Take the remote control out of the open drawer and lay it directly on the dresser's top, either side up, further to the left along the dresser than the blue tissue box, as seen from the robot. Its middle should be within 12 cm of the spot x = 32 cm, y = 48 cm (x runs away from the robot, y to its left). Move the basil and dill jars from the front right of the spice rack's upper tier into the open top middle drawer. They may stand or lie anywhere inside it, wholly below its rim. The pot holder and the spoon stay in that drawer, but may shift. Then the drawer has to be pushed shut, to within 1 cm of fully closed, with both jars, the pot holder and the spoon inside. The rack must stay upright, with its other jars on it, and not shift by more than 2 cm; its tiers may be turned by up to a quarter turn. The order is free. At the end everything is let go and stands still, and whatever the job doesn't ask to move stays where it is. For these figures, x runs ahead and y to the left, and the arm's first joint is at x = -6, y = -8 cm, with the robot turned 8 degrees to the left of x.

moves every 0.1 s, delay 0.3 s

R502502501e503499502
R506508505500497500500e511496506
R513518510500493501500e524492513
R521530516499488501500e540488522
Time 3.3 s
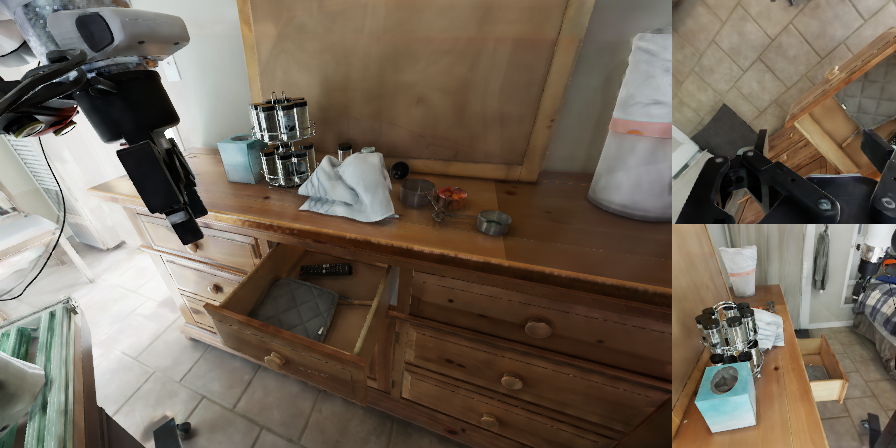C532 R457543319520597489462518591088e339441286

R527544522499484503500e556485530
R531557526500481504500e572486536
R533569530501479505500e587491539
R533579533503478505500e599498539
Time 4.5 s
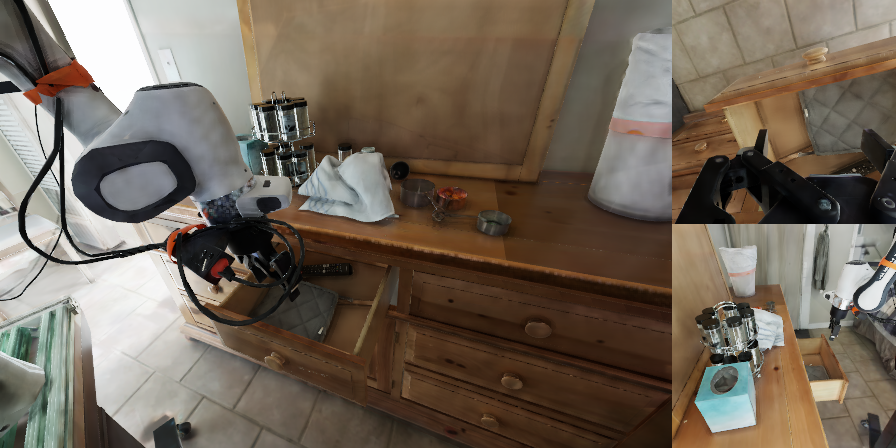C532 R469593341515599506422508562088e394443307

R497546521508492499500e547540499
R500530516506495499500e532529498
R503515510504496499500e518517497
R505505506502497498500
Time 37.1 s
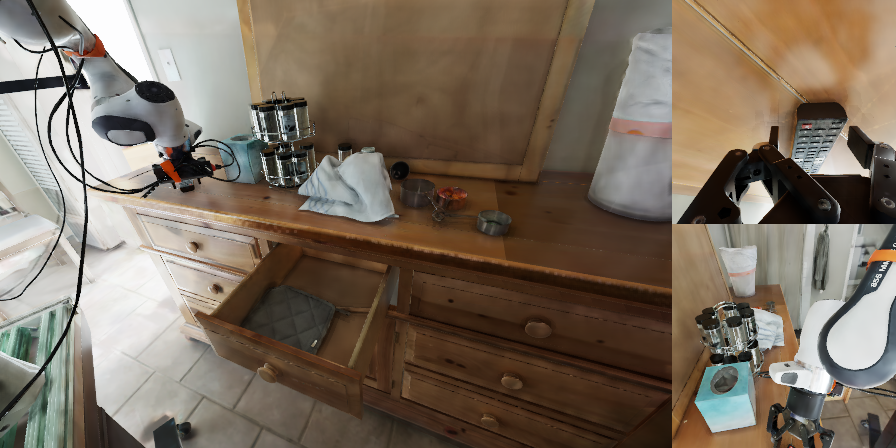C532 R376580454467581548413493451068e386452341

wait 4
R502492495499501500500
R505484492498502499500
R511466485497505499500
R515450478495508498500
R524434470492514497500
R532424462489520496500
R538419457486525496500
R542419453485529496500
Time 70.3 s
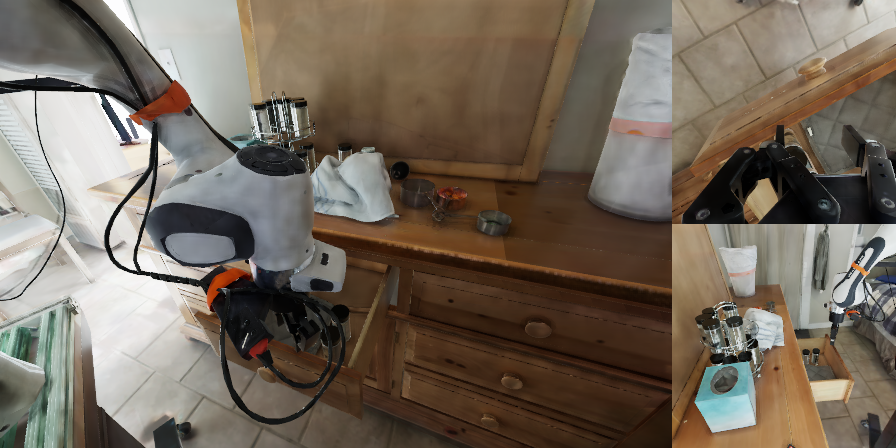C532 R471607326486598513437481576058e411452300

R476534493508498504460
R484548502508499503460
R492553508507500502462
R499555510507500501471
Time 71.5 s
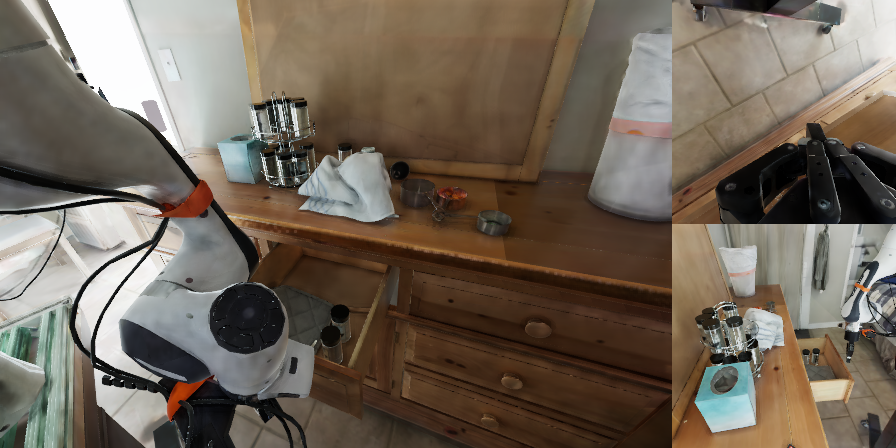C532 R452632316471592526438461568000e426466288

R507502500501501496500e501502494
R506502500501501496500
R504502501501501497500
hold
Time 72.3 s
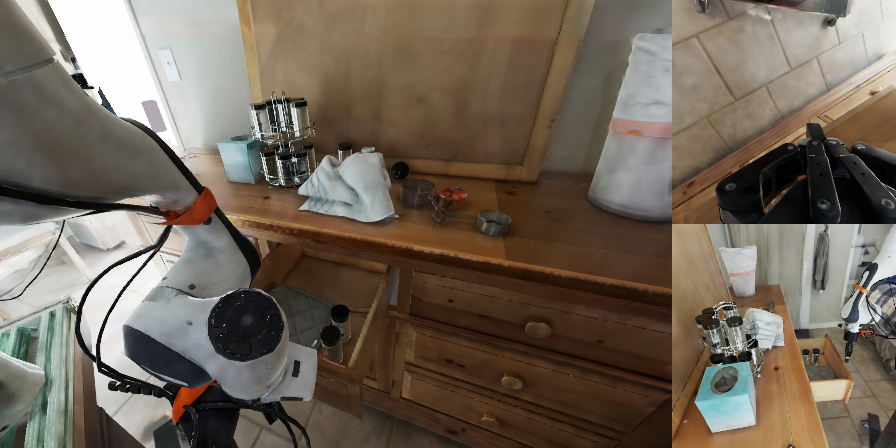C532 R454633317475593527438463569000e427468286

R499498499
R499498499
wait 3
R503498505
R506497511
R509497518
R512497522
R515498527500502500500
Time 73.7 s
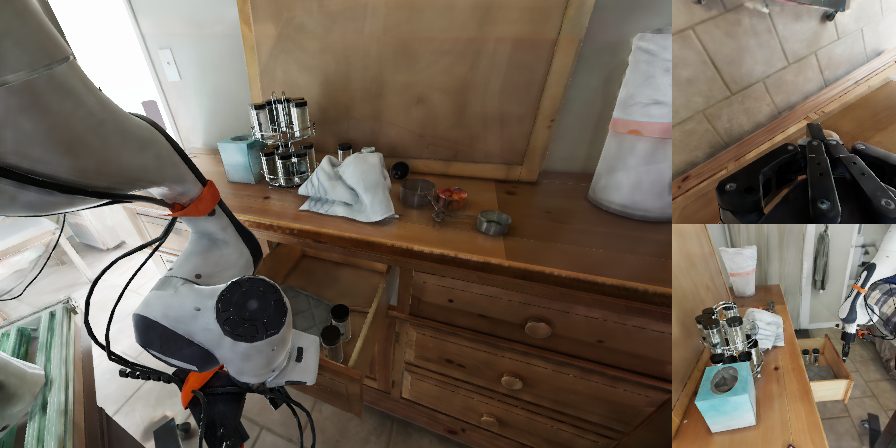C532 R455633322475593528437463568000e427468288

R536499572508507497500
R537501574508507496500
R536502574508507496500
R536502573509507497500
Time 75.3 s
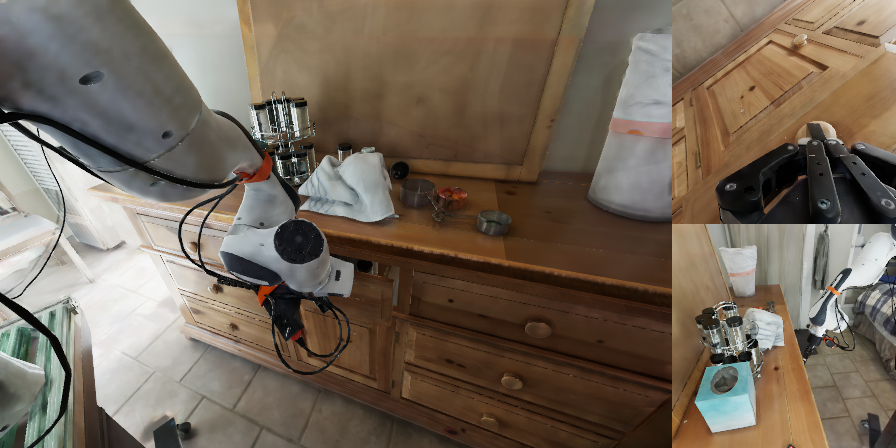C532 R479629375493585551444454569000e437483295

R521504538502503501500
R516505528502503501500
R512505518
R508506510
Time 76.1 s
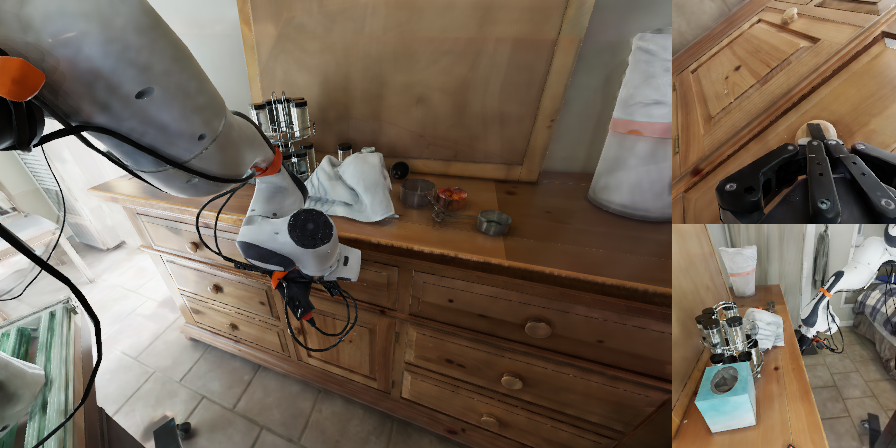C532 R484629385495584554445453568000e439487300

R504506507
R504506507
R503504507
R503503507
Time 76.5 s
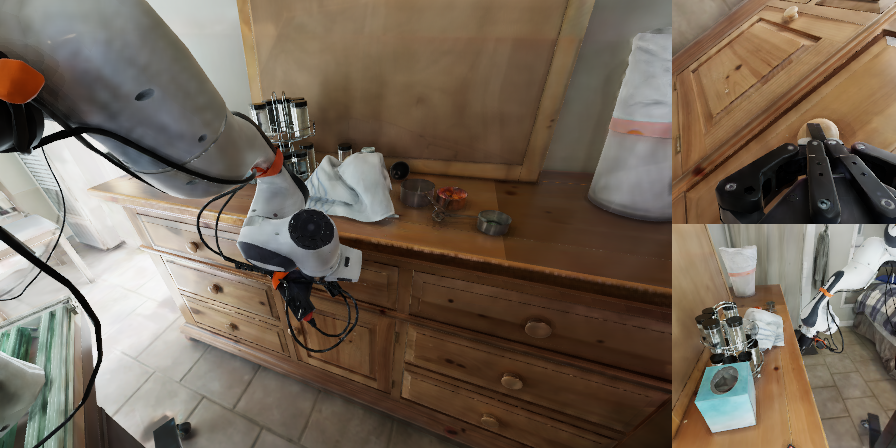C532 R484629385495584554445452569000e439487300

R502502508
R502501508
R502501508
R502501508
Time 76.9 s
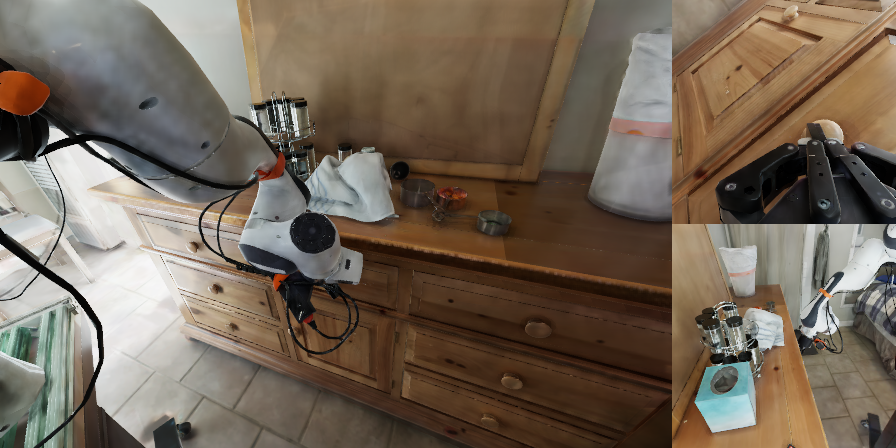C532 R485630385495584554446452569000e439488299

R502501508
R502501508
R502501508
R502501508
R502501508
R499500501499499500500
R496499494
R490497479496498499500
R483495464494496499500
R476488449492494498500
R472482438489493497500
R471468436487492496500
R471456439486491496500
R473447446486489496540
R473442450485489496540
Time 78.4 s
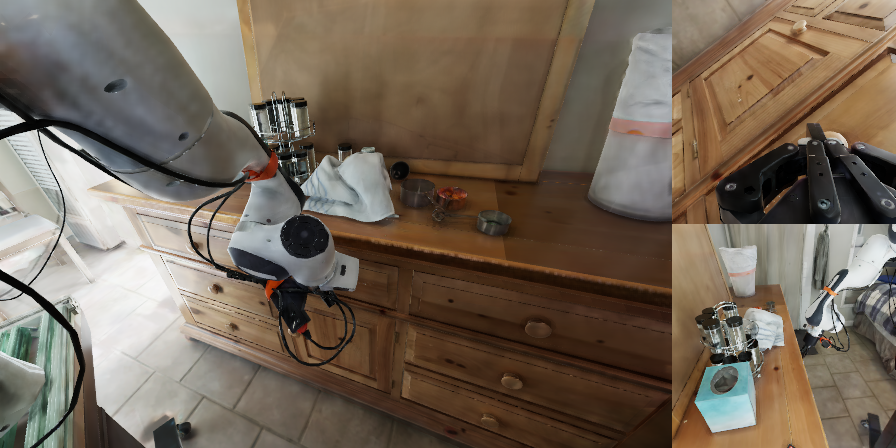C532 R482628376495586551444455570000e437483297

R474447456486490497540
R475453460486491498540
R477464466488493499540
R479472471490495500540
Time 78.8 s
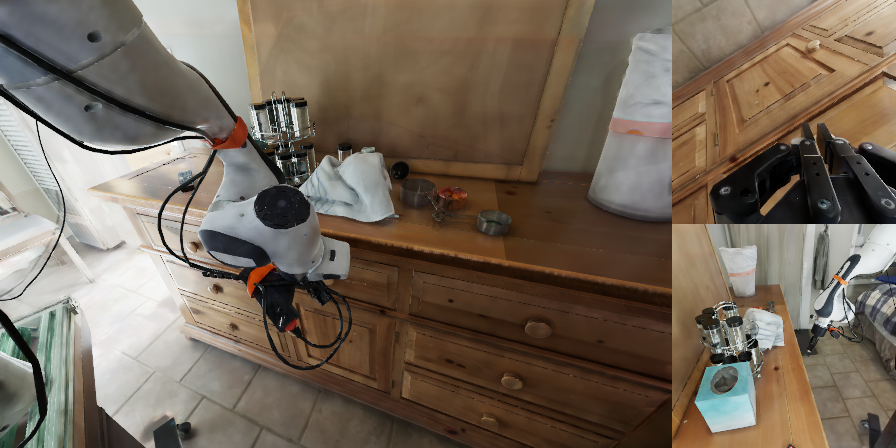C532 R479616364497590543436465569015e427468297

R481480476492496501540
R483485478493497501540
R486490482494498502535
R487493484495498502526
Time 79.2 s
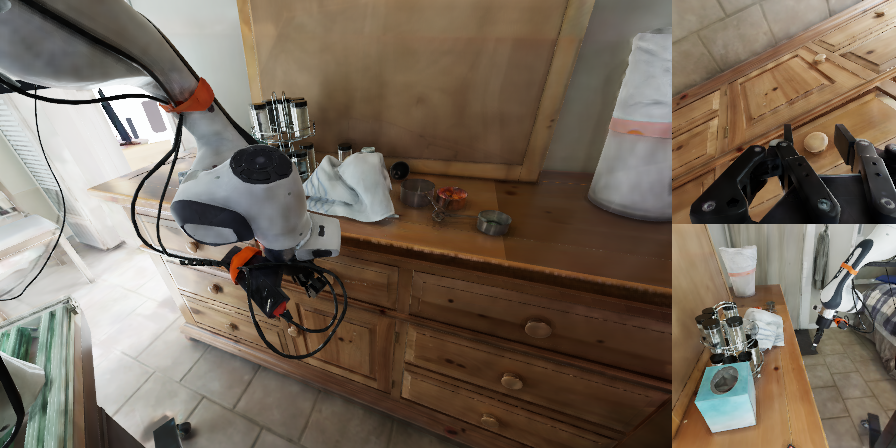C532 R476606359498593536431473567049e417457299

R488495486495499502518
R489496487496499502509
R489497487496499502500
R490496488496499502500
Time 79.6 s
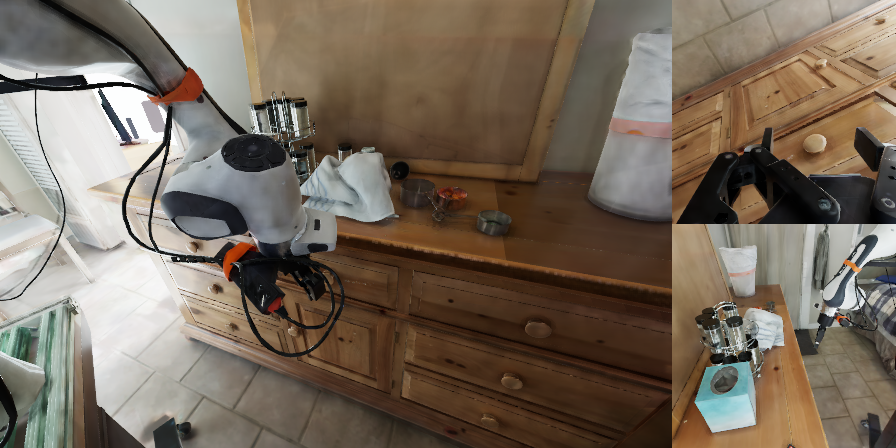C532 R475603357498594534430474567082e414454300

R491496490496499501500
R494496493
R496497497
R498499499
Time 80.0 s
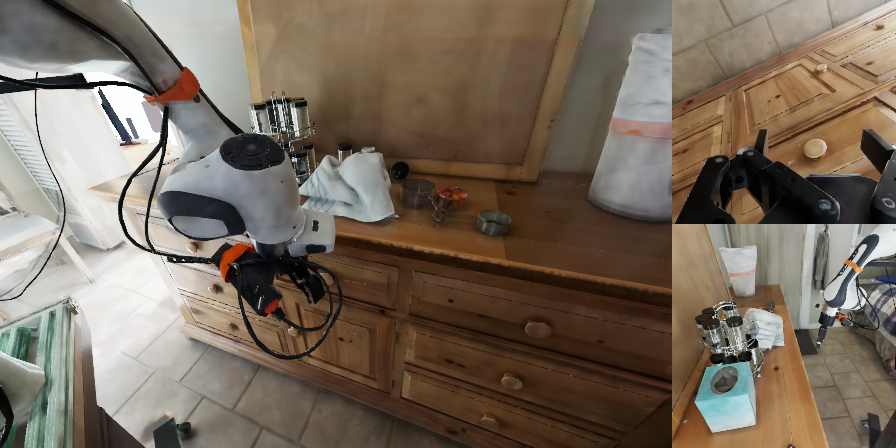C532 R474603355496595532430475567088e413453300

hold
R501502500
R502502501
R502502501
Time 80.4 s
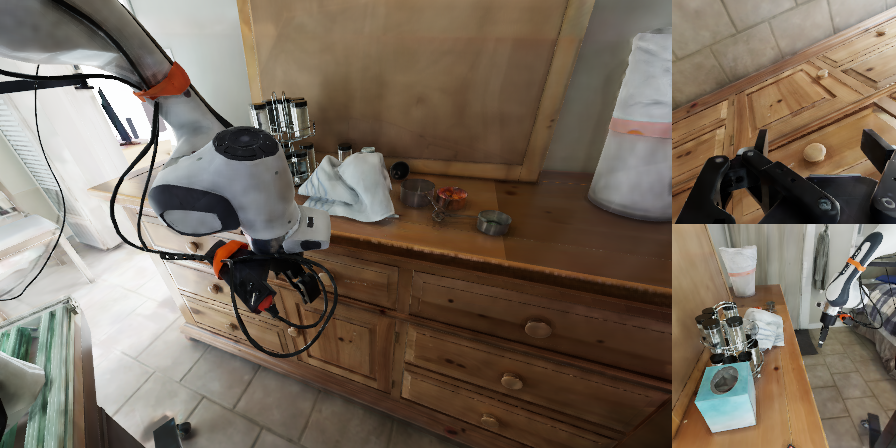C532 R472602353496596529430476567088e411451301

R501502502
R501502502
R501502502
R501502502
R501502502
R502502502
R502501502
R503501502
R503500501
R502500501
hold
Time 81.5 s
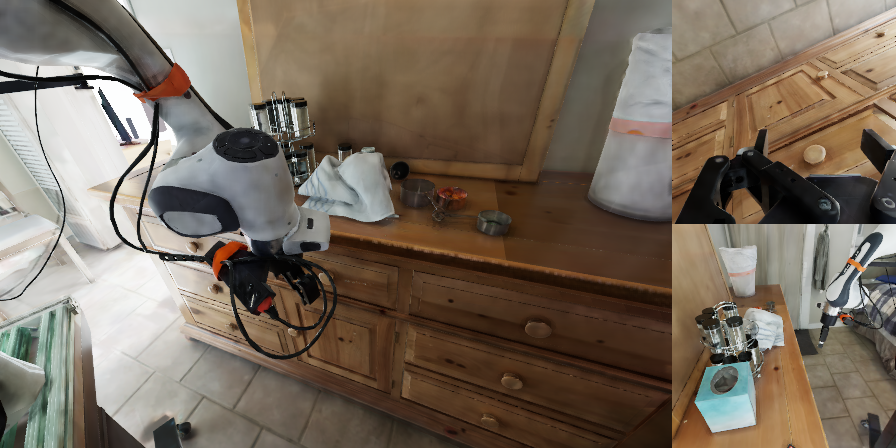C532 R472602353496596529430476567088e411452301

hold
hold
hold
hold
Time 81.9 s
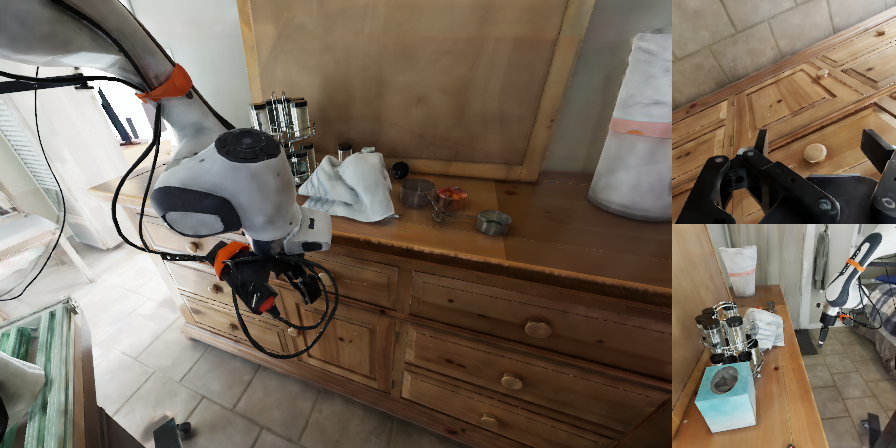C532 R472602353496595530430476567088e411452301

done
